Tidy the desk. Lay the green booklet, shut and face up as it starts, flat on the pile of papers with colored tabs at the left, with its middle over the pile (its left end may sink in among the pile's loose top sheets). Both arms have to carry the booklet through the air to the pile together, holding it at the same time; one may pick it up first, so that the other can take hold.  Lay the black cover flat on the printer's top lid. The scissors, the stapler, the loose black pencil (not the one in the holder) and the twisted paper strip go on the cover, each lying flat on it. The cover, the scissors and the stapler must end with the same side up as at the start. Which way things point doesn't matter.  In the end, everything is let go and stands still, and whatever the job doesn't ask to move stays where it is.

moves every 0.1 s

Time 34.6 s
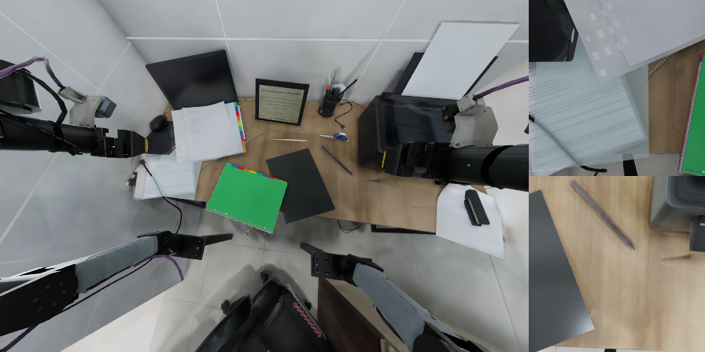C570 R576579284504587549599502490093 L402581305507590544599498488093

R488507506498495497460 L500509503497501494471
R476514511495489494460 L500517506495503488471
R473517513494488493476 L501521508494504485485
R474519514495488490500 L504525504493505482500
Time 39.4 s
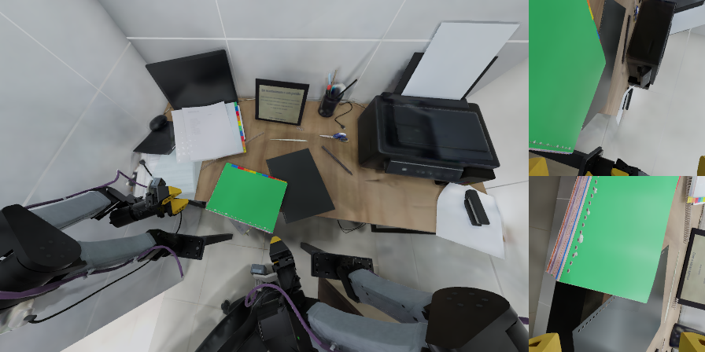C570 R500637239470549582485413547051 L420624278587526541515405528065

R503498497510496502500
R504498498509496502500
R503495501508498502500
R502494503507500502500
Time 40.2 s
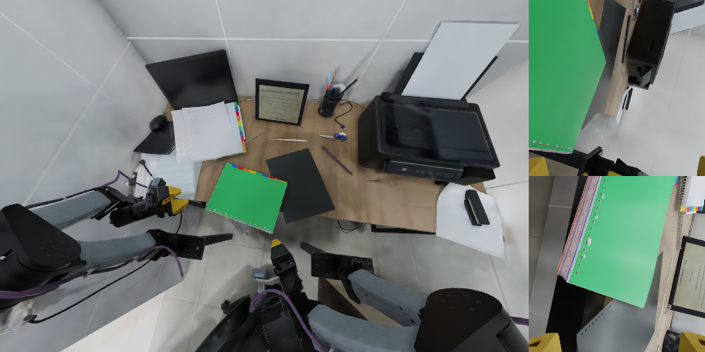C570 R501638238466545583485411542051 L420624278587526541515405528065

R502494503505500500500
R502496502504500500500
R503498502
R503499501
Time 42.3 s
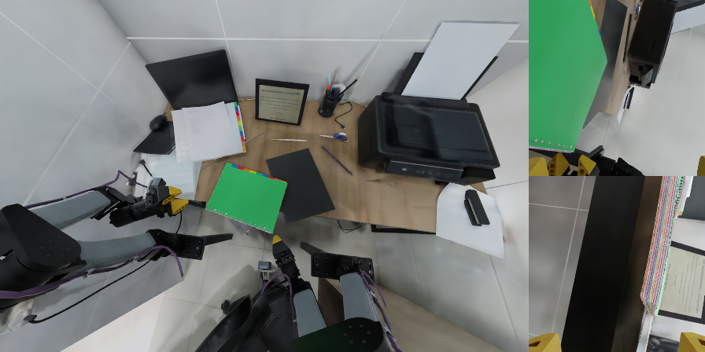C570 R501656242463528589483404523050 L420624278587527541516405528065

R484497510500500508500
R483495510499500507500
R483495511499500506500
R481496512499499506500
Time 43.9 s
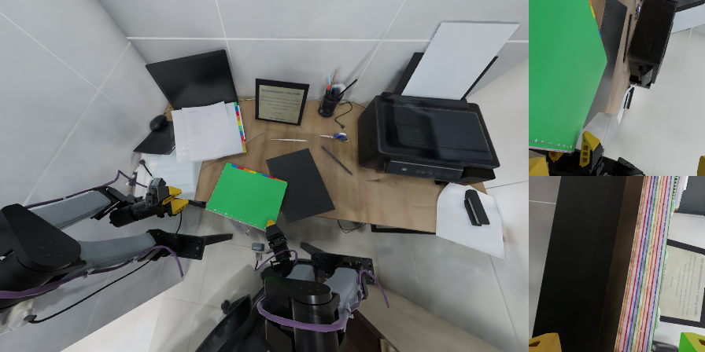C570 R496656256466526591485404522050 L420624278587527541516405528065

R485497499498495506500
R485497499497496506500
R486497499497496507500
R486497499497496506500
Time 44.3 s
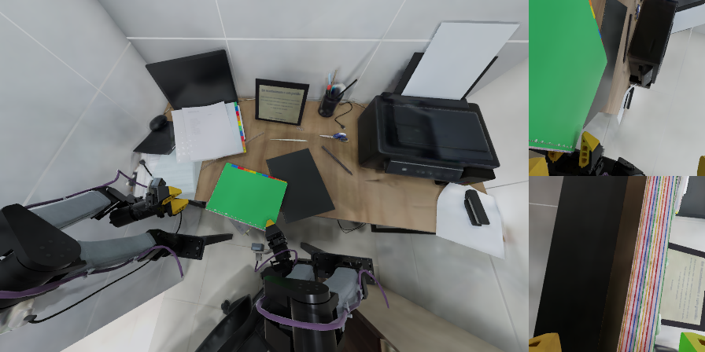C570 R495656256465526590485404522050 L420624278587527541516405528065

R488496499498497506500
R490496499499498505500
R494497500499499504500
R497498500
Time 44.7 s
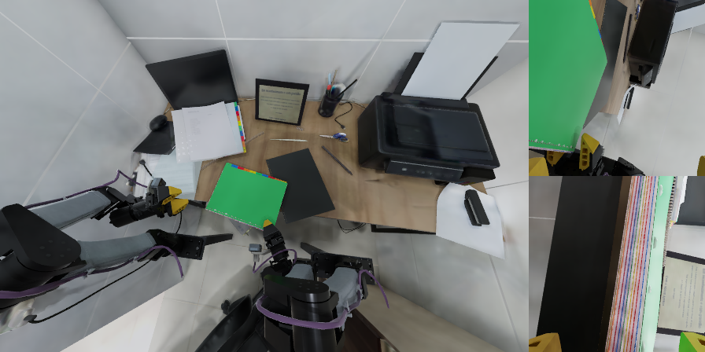C570 R493655256462526589488403523050 L420624278587527541516405528065

hold
hold
hold
R500499500500500500460
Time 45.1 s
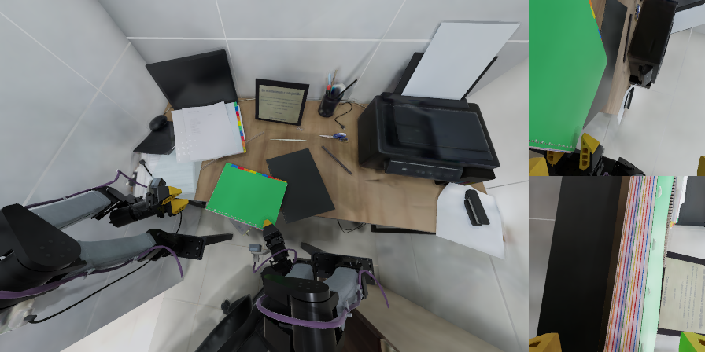C570 R492655256461526589489403523041 L420624278587527541516405528065

R500499500500500500460
R500498500500500500470
R502501499500499497484
R503498499499498494485
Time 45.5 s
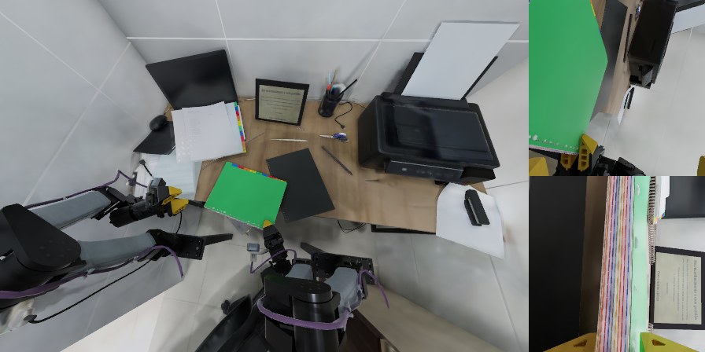C570 R491651256462520590499402521013 L420624278587527541516405528065

R504495498498497492487
R504489498498497490488
R504484497498497490489
R504482497498498491490
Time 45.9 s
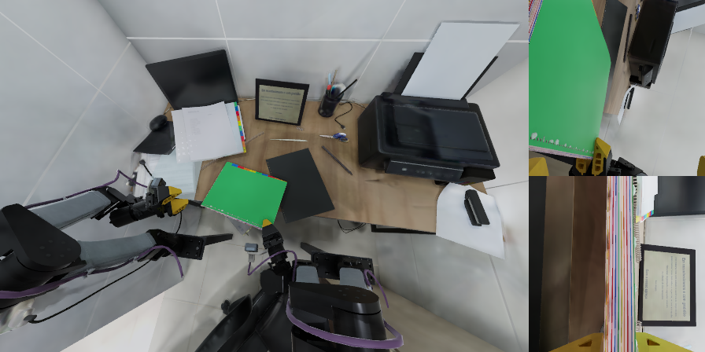C570 R491642257463520591499402521010 L420624278587527541516405528065

R505482497498499491491
R505481498498501493492
R502476500498504496492
R498470504499508501492
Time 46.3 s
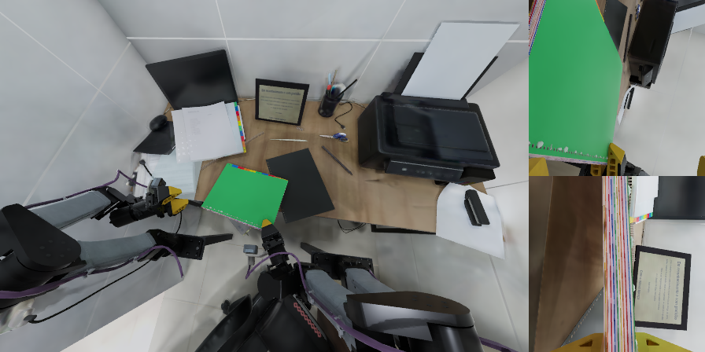C570 R491636256463525590492403524009 L420624278587527541516405528065

R495465507500512505492
R493463510502514510492
R494461513503517513492
R500466513504515513492
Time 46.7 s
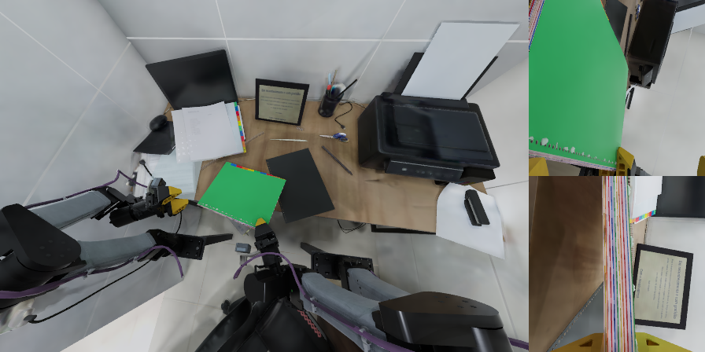C570 R487632257468529590492404528009 L420624278587527541516405528065

R504469511506514513492
R507472508507512512492
R506472507507511513492
R504471507507511513492
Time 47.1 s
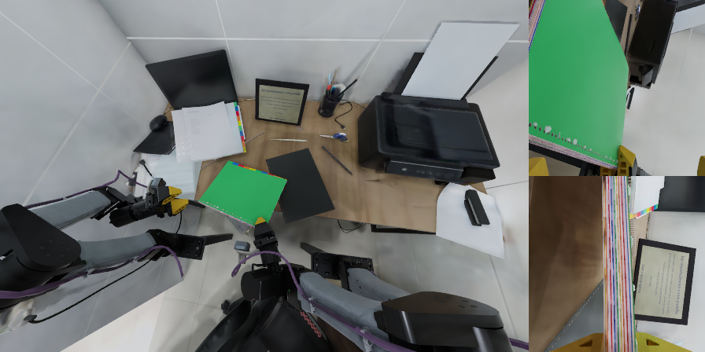C570 R487632258470530590491405529009 L420624278587527541516405528065

R504470507507511513492
R504471507507510512492
R504476506506509510492
R506484505505507506492
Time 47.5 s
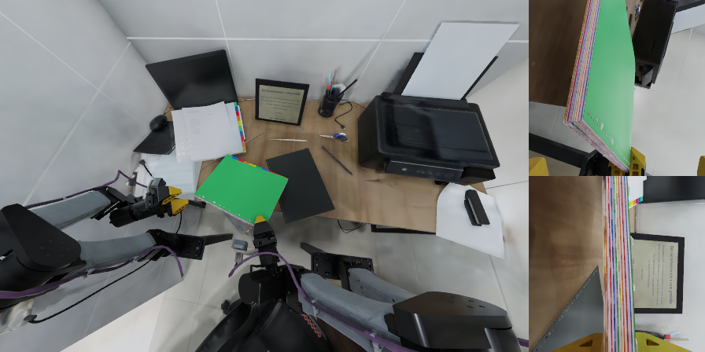C570 R487626259473525593502403526009 L420624278587527541516405528065

R505491503504505503492
R503495502503503502492
R501497501
hold
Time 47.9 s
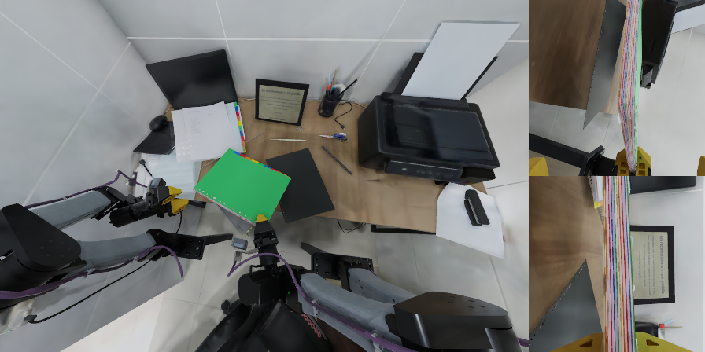C570 R488624260476521595506403523009 L420624278587527541516405528065

hold
R500503500
R500504499
R501504499499499497492
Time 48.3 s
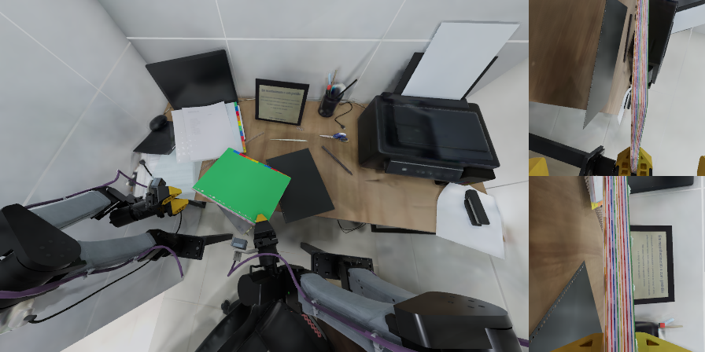C570 R488623260476520595508403522009 L420624278587527541516405528065

R501504499499499497492
R501504499499499497492
R501504500499499497492
R501504500
R500503499
R500503499
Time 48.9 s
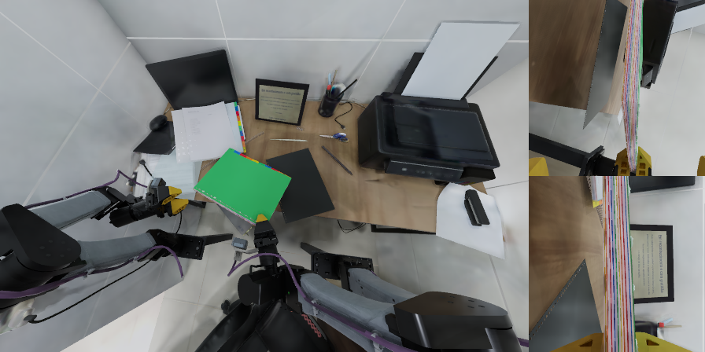C570 R488624260476520595506403522009 L420624278587527541516405528065

R500502500
hold
hold
hold
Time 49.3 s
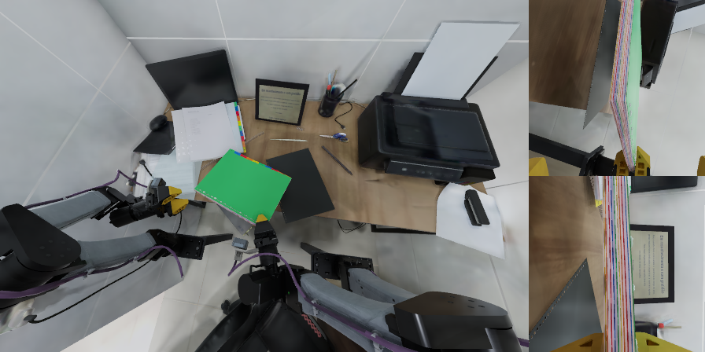C570 R488624260476521595505403523009 L420624278587527541516405528065

hold
hold
hold
L510503506500502498500
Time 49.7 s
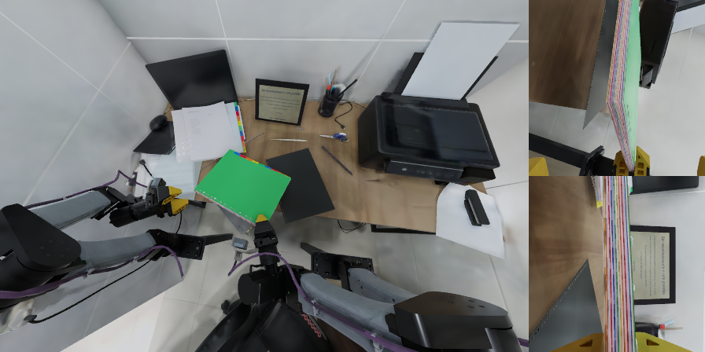C570 R488624260476522595504403523009 L420624278587527541516405528065

L520506512501505496500
L526506514502506494500
L526505515502504493500
L515502512501500493500
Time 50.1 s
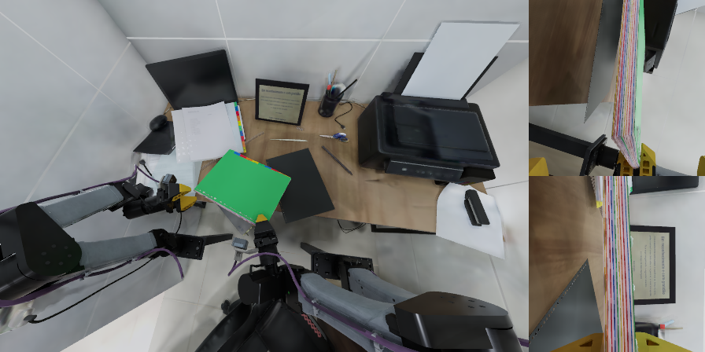C570 R488624260476522595505403523009 L427627281591525532516405526065

L513499512502499494500
L512498512502500493500
L513498507502501494500
L511497508502501494500
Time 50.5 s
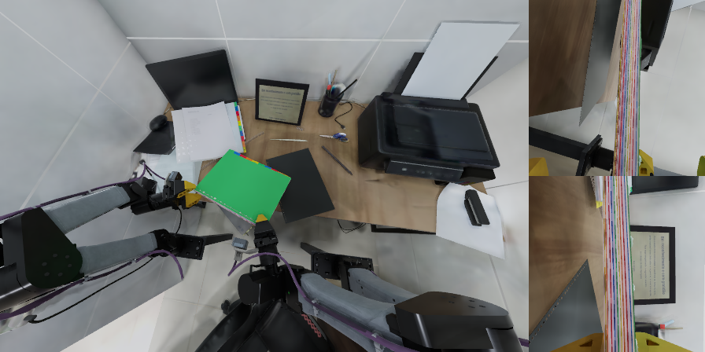C570 R488624260476522595505403523009 L430628283592522531514404526065

L511497507503501495500
L511496506503501495500
L510495505503501495500
L510495506503502495500
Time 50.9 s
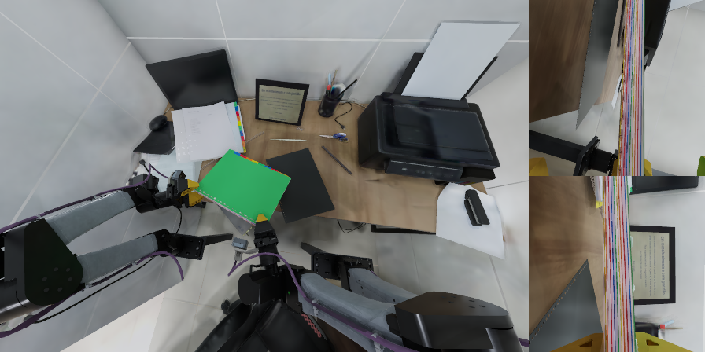C570 R488624260476522595505403523009 L432629284593520531512404526065

L509494505503502495500
L509494504504503495500
L509493503504502495500
L508493502504503496500
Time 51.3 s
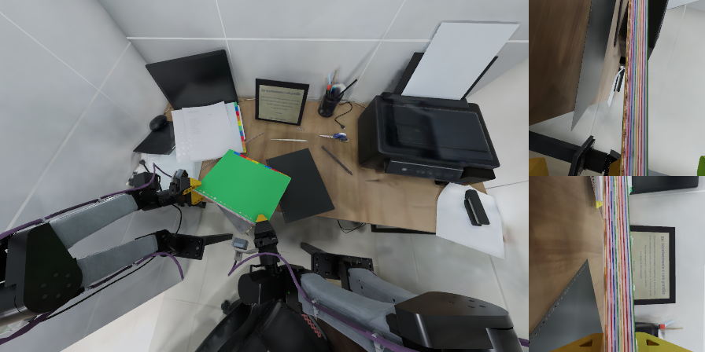C570 R488624260476522595505403523009 L434629286594519530510405528065

L506492500505502496500
L504491501505502497500
L504492500505502497500
L505493498505503497500
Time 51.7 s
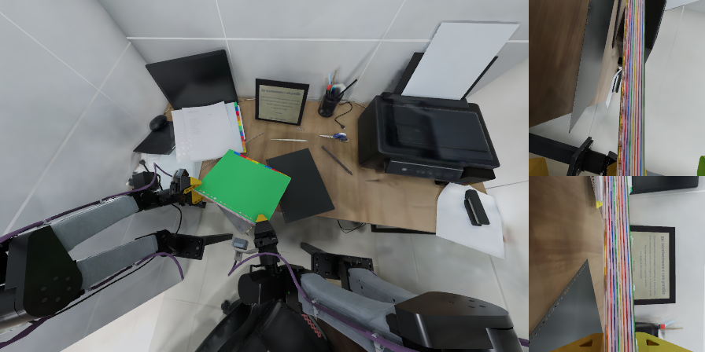C570 R488624260476522595505403523009 L434629287594518530509404527065

L505493498505503497500
L504494497504502498500
L502496498502501498500
L501498499
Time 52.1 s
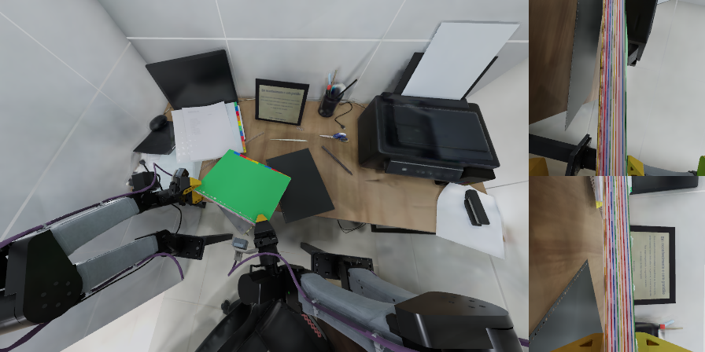C570 R488624260476522595505403523009 L435627286594515529508403523065

hold
hold
hold
hold
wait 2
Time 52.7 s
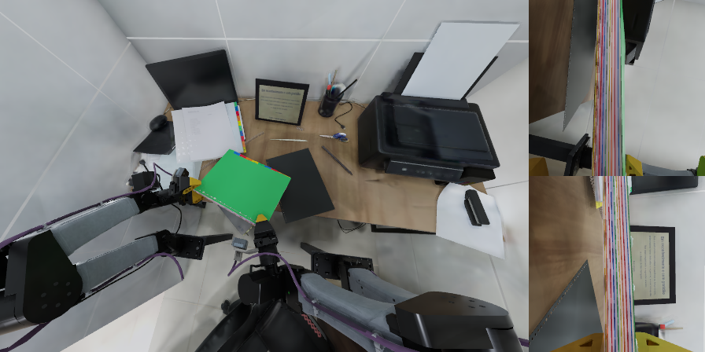C570 R488624260476522595505403523009 L435627286595514529507403523065

L500501500499500501460
L500501500499500500460
L500501499499500500460
L500501500499500500475
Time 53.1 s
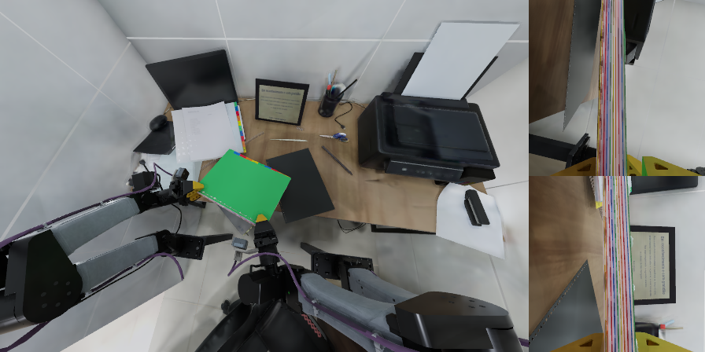C570 R488624260476521595505403523009 L435627286595514529507403523013

L500501500500500501487
L500501500500500501492
L500501500500500501492
L500501500501500501492
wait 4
R497498508501498499492 L496497505501498501492
R495495516502496499492 L492493510502497501492
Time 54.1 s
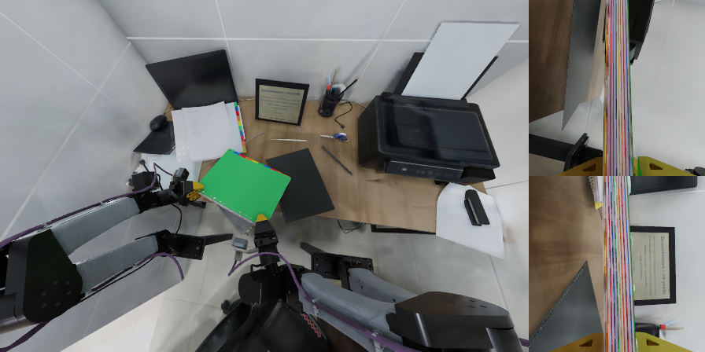C570 R488624260475521594506403523009 L435627286595514530507403524009

R491491526502494500492 L487488517502494502492
R488487532503493500492 L484484521503493502492
R485485537504492500492 L481482525504492502492
R484484541505491500492 L479480526505491502492
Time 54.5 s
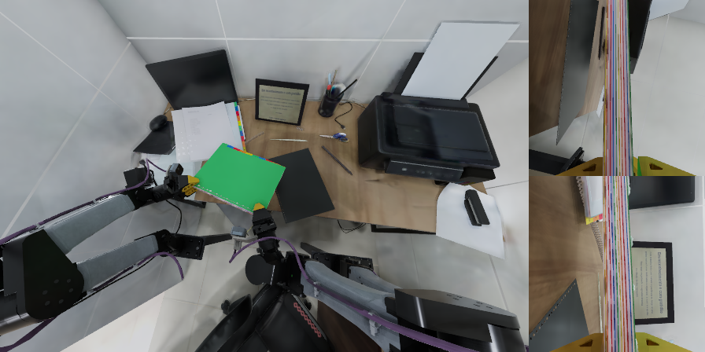C570 R485621270468521593505403524009 L431624292592514536506403524009

R486488532505493500492 L484484520504493502492
R485488533505492500492 L483484522505493502492
R483488538506492500492 L481483525505492502492
R484488534505493500492 L483484523505492502492
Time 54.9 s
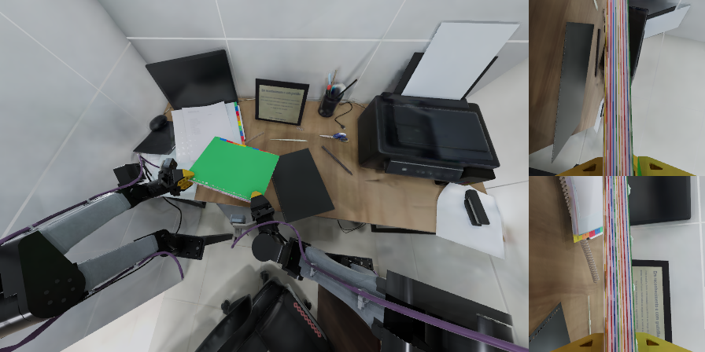C570 R483620280461519590505403523009 L427621298590515542506403523009

R482488537506492500492 L482484525506492502492
R481488540507492500492 L480483527506491501492
R482489533506493500492 L483485522506493501492
R481490534506492500492 L482487523506493501492
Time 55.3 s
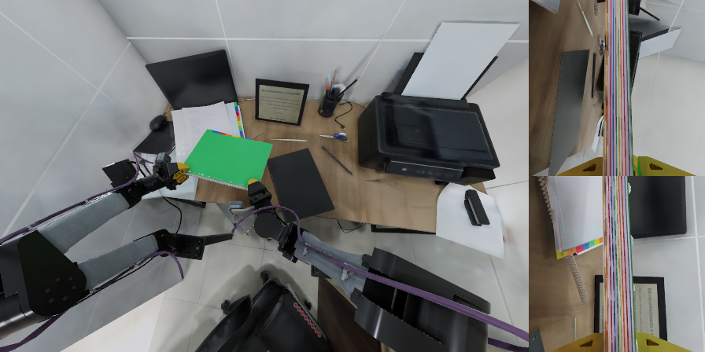C570 R480619289456517588505402521009 L423619303586515548506402521009

R480492536506491500492 L482489525506492501492
R477494544507489500492 L478490530507491502492
R475494548508489501492 L477489532508490502492
R479493534507491501492 L482488524507493501492
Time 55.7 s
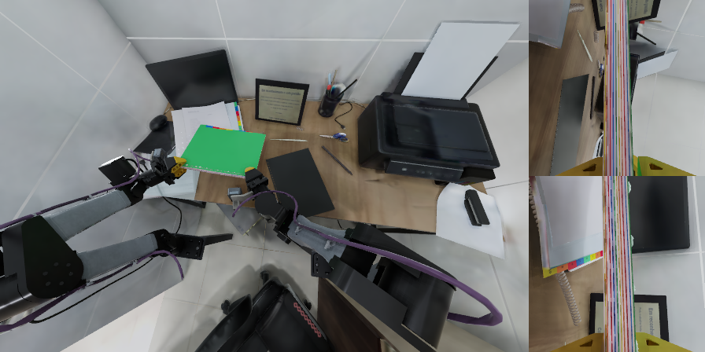C570 R476621302450516585504402521009 L418620311582516556505402521009

R479492533508490501492 L483487524508493502492
R478492535508489501492 L482488525509493502492
R478493533508490501492 L483489524508493502492
R478493532508490501492 L483488524509494502492
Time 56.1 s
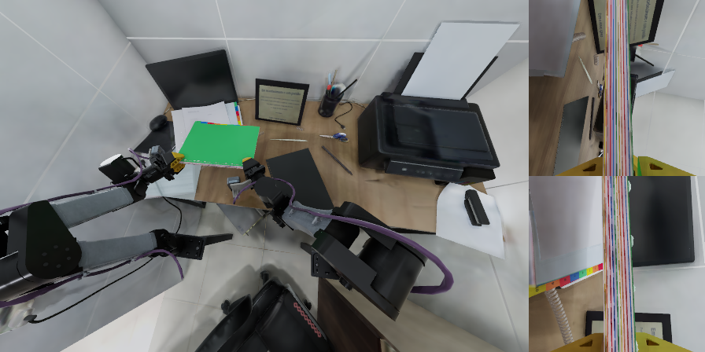C570 R473622311445516582503402521009 L414621316577516561504402521009

R480492528509490502492 L485486522510494502492
R480492528509490502492 L484486522510495502492
R481492524509491502492 L486486519509495502492
R484490516508492502492 L489484515509497502492
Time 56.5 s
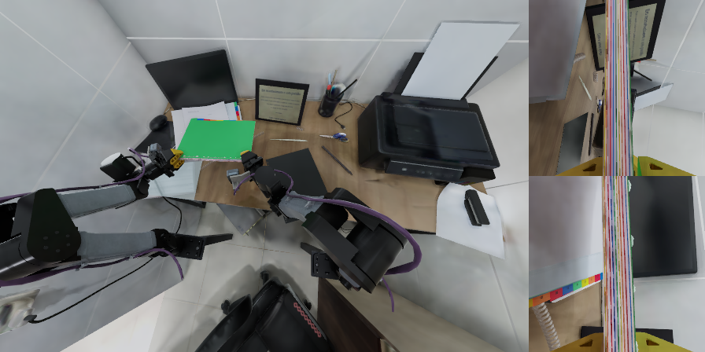C570 R471624319441514580503402519009 L411622321574515565503402520009

R485489513508493502492 L490484513509498502492
R485490512508493502492 L490485512508498502492
R485492513508493502492 L490486513508498502492
R485492513508493502492 L491486512508498502492
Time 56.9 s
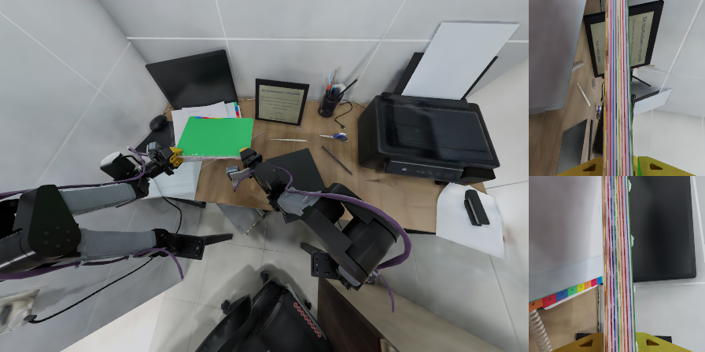C570 R470624322440513579502402518009 L410622322573515567503402519009

R485492512508493502492 L491486512508498502492
R485491512507493502492 L491486512508498502492
R486491511508493502492 L491485511508498502492
R487491508507494502492 L492486509508498502492
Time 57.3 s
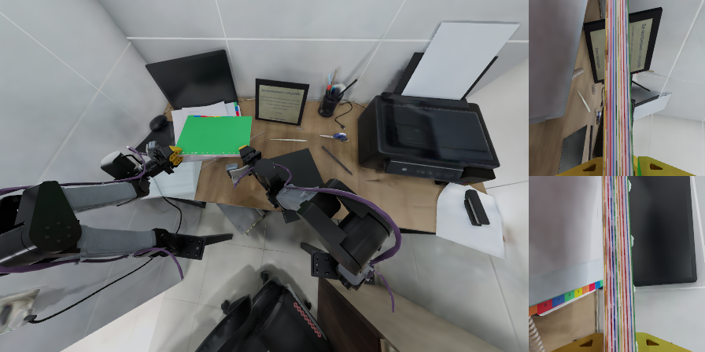C570 R469624324439512578503402518009 L409622324572515568503402518009

R487491506507494502492 L493486508507499502492
R488491504507494502492 L493486507507499502492
R488491504507494502492 L493486507507499502492
R488491504507494502492 L493486507507499502492
